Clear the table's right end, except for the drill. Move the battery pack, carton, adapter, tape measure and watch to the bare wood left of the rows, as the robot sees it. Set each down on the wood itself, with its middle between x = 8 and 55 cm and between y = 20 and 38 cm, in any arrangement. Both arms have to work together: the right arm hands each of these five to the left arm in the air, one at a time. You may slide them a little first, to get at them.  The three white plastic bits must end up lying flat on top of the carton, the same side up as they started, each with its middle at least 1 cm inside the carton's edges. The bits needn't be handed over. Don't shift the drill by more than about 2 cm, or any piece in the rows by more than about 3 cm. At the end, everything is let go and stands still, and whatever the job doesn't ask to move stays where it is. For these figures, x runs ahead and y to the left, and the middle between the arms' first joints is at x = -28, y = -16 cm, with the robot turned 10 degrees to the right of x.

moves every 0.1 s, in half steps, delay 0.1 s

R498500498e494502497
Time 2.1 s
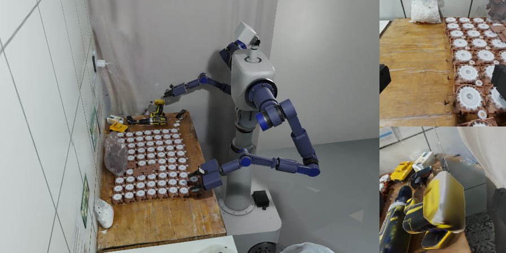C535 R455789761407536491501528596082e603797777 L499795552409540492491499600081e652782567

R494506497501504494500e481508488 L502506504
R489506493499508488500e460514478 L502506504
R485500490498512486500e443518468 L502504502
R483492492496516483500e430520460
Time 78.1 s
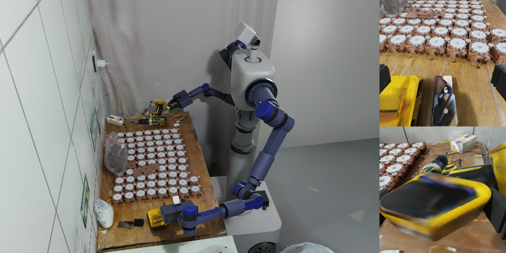C535 R461800737414533462464512592066e600790727 L480799524473541587596502529081e569781511

R451436273438436497490e385534520
R477414254441424491490e367528522
R513404258453414487490e356518524
R546402280467408486490e348506526
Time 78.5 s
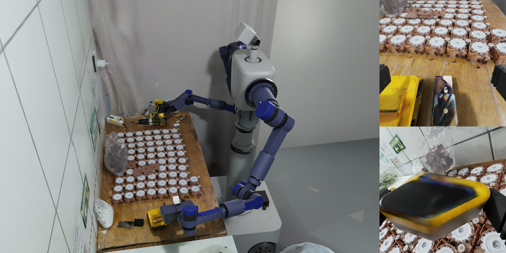C535 R455785688448509415428549550066e576796731 L480799524473541587596502529081e569781511

R571422327482412484490e358492527
R584444372496420483490e372484526
R575470418506434485490e393478522
R560482452509450489490e416478517
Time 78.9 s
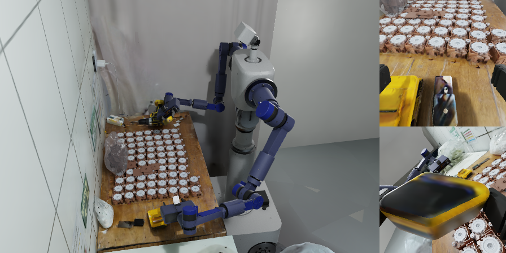C535 R470771654508502400422563494066e548795736 L480799524473541587596502529081e569781511

R535494478507472493490e453486511
R511498495502492498490e483496504
hold
hold
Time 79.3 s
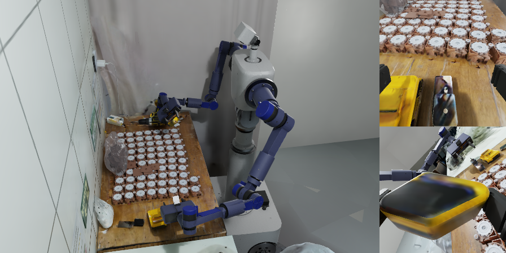C535 R477769649526505404427566483066e538792738 L480799524473541587596502529081e569781511

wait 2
L490500521498504504500e493502507
L461498578493512513500e481510526
L434490658489522529500e466520549
L426472733489534543500e458526572
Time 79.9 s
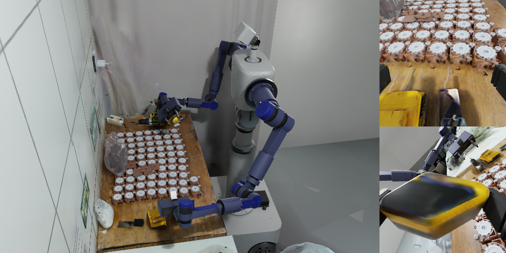C535 R477769649526505404427566483066e538792738 L475799536475543587597510523081e566782516

L440448793492542553500e450528589
L472418827500544558500e451526599
L516396826510544559500e457520600
L554382794516542556500e464514593
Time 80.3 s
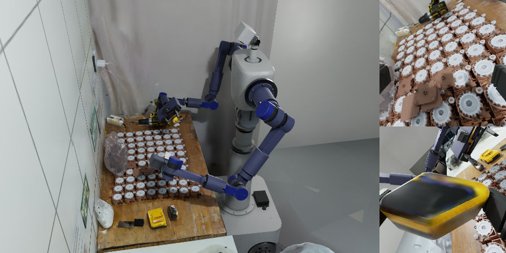C535 R477769649526505404427566483066e538792738 L465785599485538591587549493081e557787533

L568394727517532542500e474508576
L552432634511520525500e485504547
L523474549503508510500e494502517
L505494507
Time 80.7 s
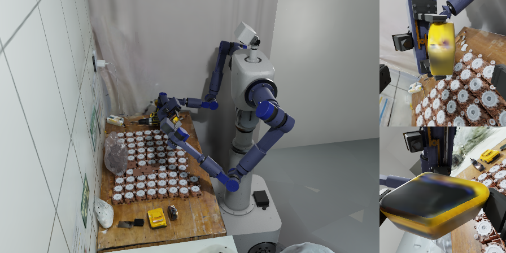C535 R477769649526505404427566483066e538792738 L476767639497527596568571483081e552789547

L500500500
hold
hold
L499504510498498498472
L496508522496498496472
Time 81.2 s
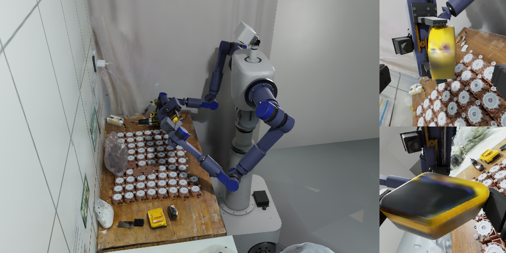C535 R477769649526505404427566483066e538792738 L476767640496527596568571483076e551789547

L496506518496498498483
L498504516498500500494
L500506518
L500504518
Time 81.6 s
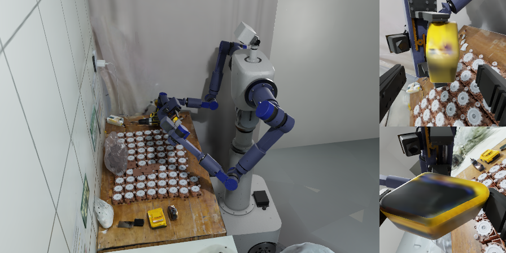C535 R477769649526505404427566483066e538792738 L476769643496529596569570482056e551789549

L500504516
L498504514
L498504514
L501504512
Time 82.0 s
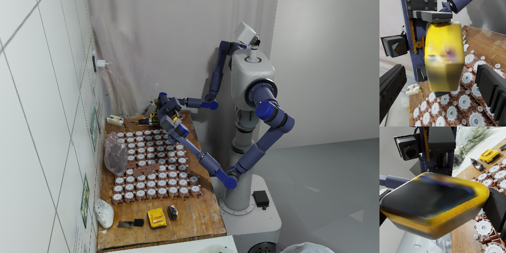C535 R477769649526505404427566483066e538792738 L475769646496529596569570482055e550789550

L501504510
L499502510
L499502510
L499502508
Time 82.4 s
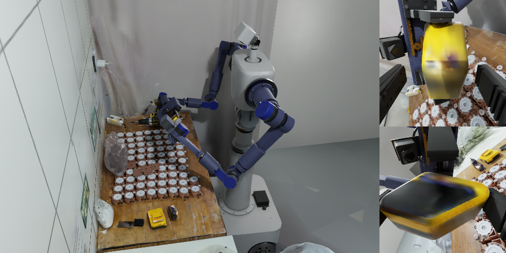C535 R477769649526505404427566483066e538792738 L475770649496529596569570482055e550790552

L499502506
L501502506
L501502506
L499504508
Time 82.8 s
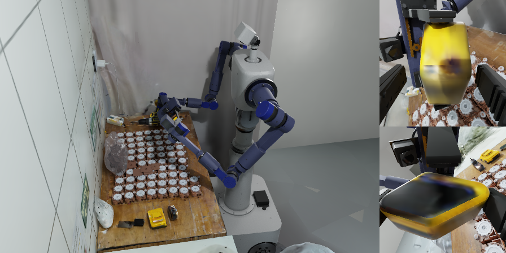C535 R477769649526505404427566483066e538792738 L475770650496529596569570482055e550790553

L499502508
L499502506
L499502506
L501502506
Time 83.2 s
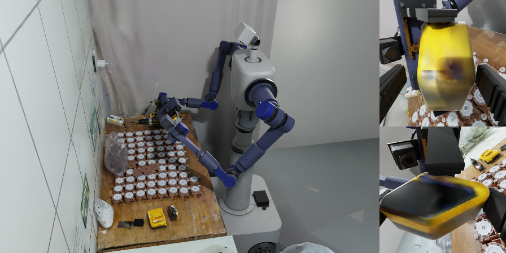C535 R477769649526505404427566483066e538792738 L475771651496529596569570482055e550790553

L501502506
L499502506
L499502506
L500502502500500500460
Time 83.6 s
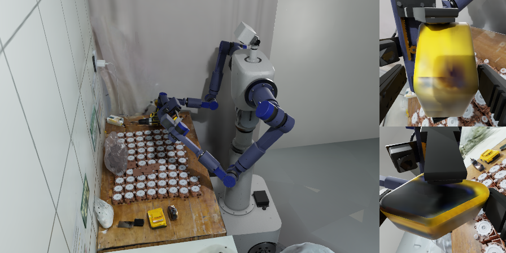C535 R477769649526505404427566483066e538792738 L475771653496529596569570482055e550790554

L500500500500500500460
L500500500500500500460
L500500502500500500474
L500500500500498500478
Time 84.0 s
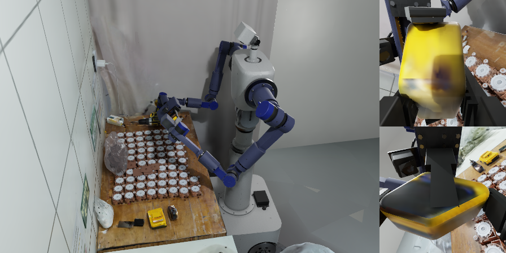C535 R476769649526504403427566483066e538792738 L475772653496529596569570481023e550790554

L500500500502498500478
L500500500502500500478
hold
hold
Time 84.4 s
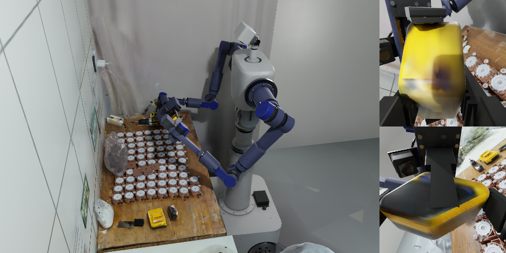C535 R476769650526504403427567484066e538792738 L475772653496529596569570482023e550790554

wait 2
R500500500500500500515
R500500500500500500515
R500500498500500500511
hold
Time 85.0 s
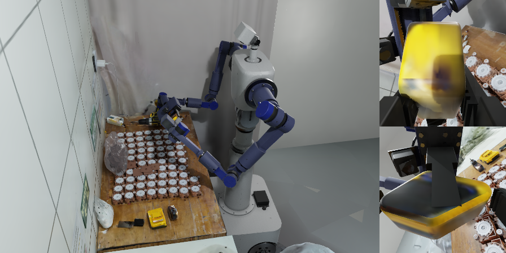C535 R476769650526504404427567483080e538792738 L475772653495529596569570482023e550790554

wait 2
R497500512
R493498523
R491500527
R493498525
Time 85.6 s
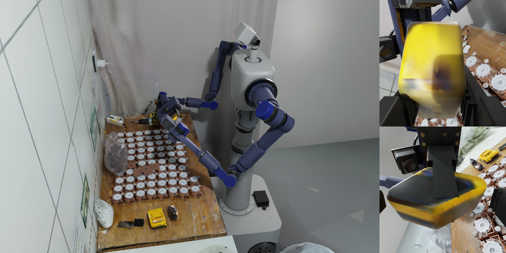C535 R476769652526504404427567483080e537792739 L475772653495529596569570482023e550790554

R493498523
R493500523
R494500519
R494498517
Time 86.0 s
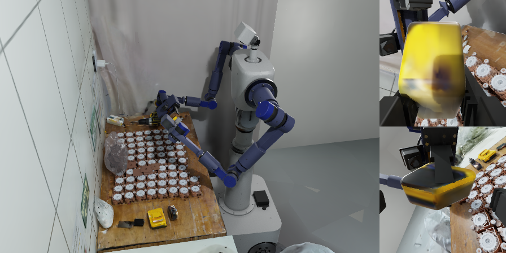C535 R474769657526505404427567483080e536793742 L475772653495529596569570482023e550790554

R494500515
R496500516
R497500510
R494480519
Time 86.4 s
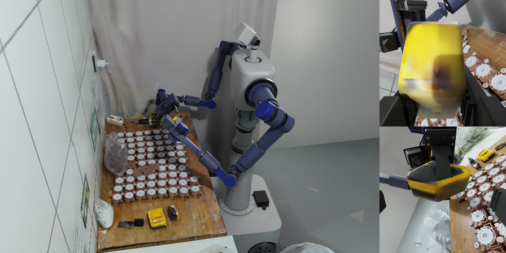C535 R473769660526505404427567483080e535793744 L475772653495529596569570482023e550790554

R490460533
R494474521
R497494506
hold
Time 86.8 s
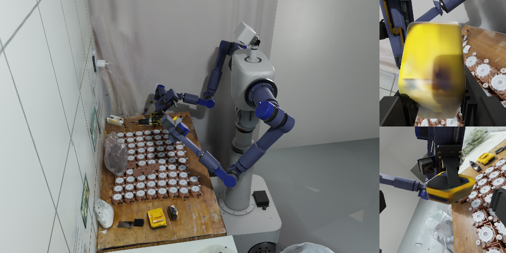C535 R472763665526504404427566483080e533792745 L475772653495529596569570482023e551790554

hold
L491516475494496495490e505500490
L475560401484484484490e524506464
L465612305471470471490e550510431
L479646220462458458490e573510405
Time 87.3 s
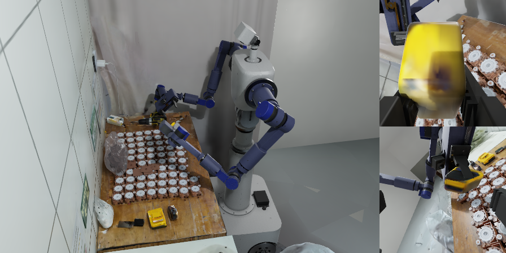C535 R472763665526504404427566483080e533792745 L472780638490537592576563483023e554791549

L496590318475472473490e549504439
L521588295473468469490e555498436
L557614182461450449490e585492407
L546574282473466467490e557492436
